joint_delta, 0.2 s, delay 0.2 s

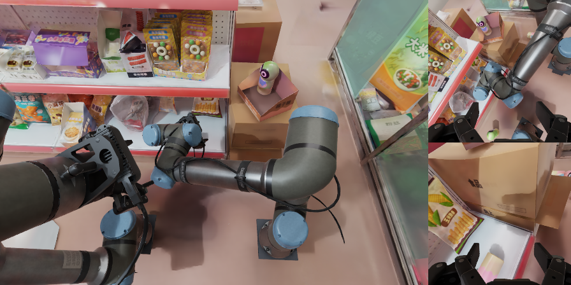R joints -15 -100 -104 -91 50 150, 408 33 361, 52 -51 -68, -83 -48 -28, 85. L joints -174 -55 -75 -119 123 -15, 32 122 806, 56 -27 -78, -77 -52 -38, 88. Camera -169 -32 1239, 51 1 -86, 4 -100 1

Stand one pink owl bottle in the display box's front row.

R475291739443582502501 L077488482584695389500
